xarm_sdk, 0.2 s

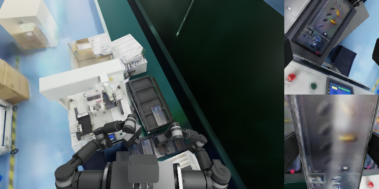R 221 -149 130, -23 18 -96, -39 88 26, 75. L 211 65 183, -38 0 -93, -74 60 30, 86. Camera 60 12 1284, 46 -1 -89, 0 -100 1
right.set_servo_cartesian([221.1, -148.9, 130.4, 164.6, -7.7, -153.9])
right.set_gripper_position(738)
left.set_servo_cartesian([210.9, 64.9, 183.4, 161.8, -12.8, -124.5])
left.set_gripper_position(850)

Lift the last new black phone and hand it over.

right.set_servo_cartesian([186.2, -75.5, 135.3, 161.8, -2.5, -143.7])
right.set_gripper_position(333)
left.set_servo_cartesian([211.0, 64.8, 183.6, 161.9, -12.8, -124.5])
